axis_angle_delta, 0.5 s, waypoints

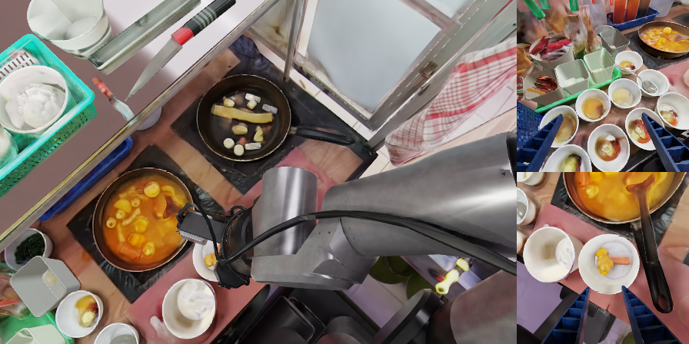R 268 -103 136, 14 33 -93, 44 -87 -24, 41. L 244 403 179, 73 -34 -59, -42 -91 0, 101. Camera 245 -159 721, 16 -17 -97, -72 -69 0

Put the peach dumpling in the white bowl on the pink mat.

done
